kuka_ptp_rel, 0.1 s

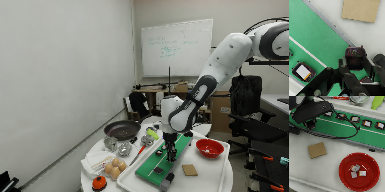R joints 26 40 -14 -112 19 149 -41, 590 115 87, -2 1 -100, -65 76 2, 35. Camera 331 745 604, 53 -81 -24, -84 -54 -4

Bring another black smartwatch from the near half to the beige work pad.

PTP_REL {A1 -0.61, A2 -1.36, A3 0.42, A4 -3.85, A5 0.60, A6 2.61, A7 -1.37}
GRIP(0.0)
